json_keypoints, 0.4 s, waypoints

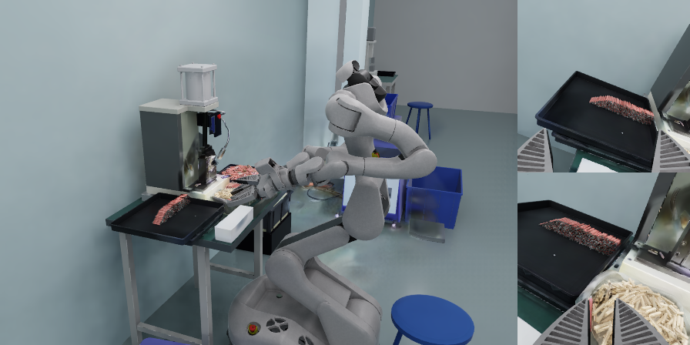R 472 7 52, 85 27 -46, 41 -88 23, 28. L 352 256 180, 93 0 -38, 13 -93 33, 119. Camera -316 1663 825, 35 -87 -34, -93 -38 0
{"right": {"points": [370.1, -26.2, 107.3, 461.8, 27.7, 46.9, 481.4, -14.2, 57.9]}, "left": {"points": [240.9, 256.3, 225.2, 361.4, 191.6, 202.8, 342.8, 321.1, 157.2]}}

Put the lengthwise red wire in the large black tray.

{"right": {"points": [370.4, -27.0, 107.0, 465.7, 19.3, 48.5, 478.3, -8.0, 55.6]}}
